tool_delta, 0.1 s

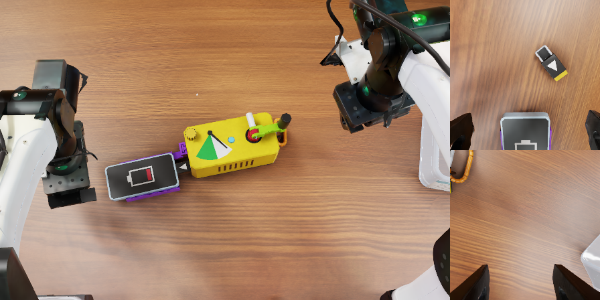R 223 739 297, 0 100 0, 94 0 35, 45. L -239 806 219, -11 99 -4, -23 2 97, 80. Camera 906, 1 95 31, 100 -1 0

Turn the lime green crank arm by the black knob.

done
